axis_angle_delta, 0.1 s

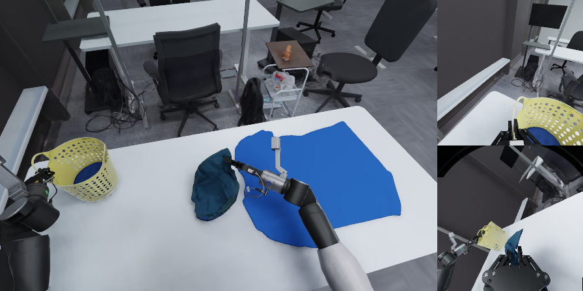R 546 -149 154, 70 71 -9, 32 -43 -84, 13. L 614 478 195, 81 40 -43, 49 -87 12, 3. Camera 137 -19 794, 60 -14 -79, -23 -97 0

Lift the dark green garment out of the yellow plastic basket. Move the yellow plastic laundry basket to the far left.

right position: 0.0 -2.2 -0.9; rotation: -0.37 -0.67 -0.64 0.3; gripper: 0.0
left position: 0.0 0.0 0.0; rotation: -0.85 0.05 -0.52 0.1; gripper: 0.0
